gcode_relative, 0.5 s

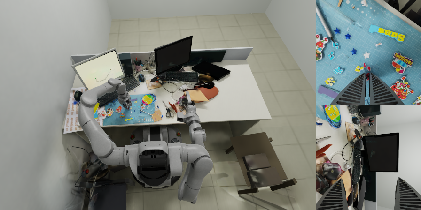R 439 -240 286, 94 2 -33, 33 2 94, 119. L 544 237 14, 0 0 -100, -56 83 0, 7. Camera -189 -26 1308, 50 -1 -87, -4 -100 -2

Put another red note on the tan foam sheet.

T1 G91 G1 X0.0 Y0.0 Z0.0 A0.0 B0.0 C0.0 S119.0
T2 G91 G1 X0.0 Y-0.1 Z7.3 A0.0 B0.0 C-0.1 S5.4
